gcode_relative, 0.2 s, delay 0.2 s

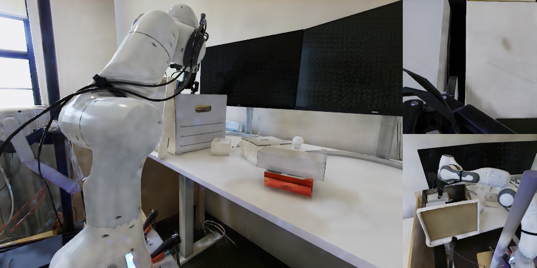R 504 596 239, -3 38 -93, 99 11 1, 88. Camera -60 -428 253, 54 82 -19, 83 -55 0

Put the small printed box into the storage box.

G91 G1 X-13.5 Y-54.3 Z18.5 A-0.4 B-3.2 C11.6 S87.5
